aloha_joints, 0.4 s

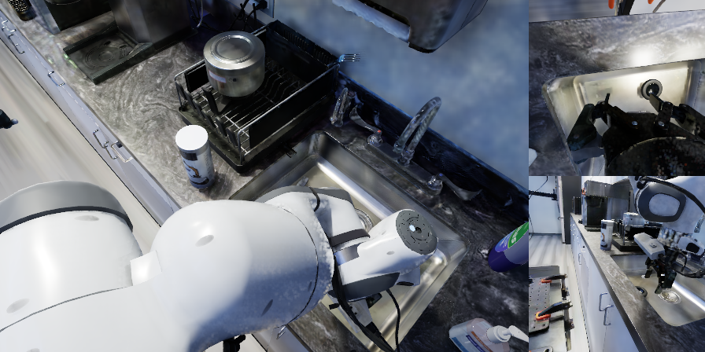R joints -24 20 3 -125 8 139 -17, 508 -175 9, -4 13 -99, 20 97 12, 83. Camera 227 -191 798, 40 36 -84, 68 -74 1
[-0.414, 0.349, 0.047, -2.175, 0.133, 2.432, -0.296, 0.99]

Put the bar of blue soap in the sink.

[-0.492, 0.312, 0.000, -2.132, 0.202, 2.287, -0.267, 1.00]
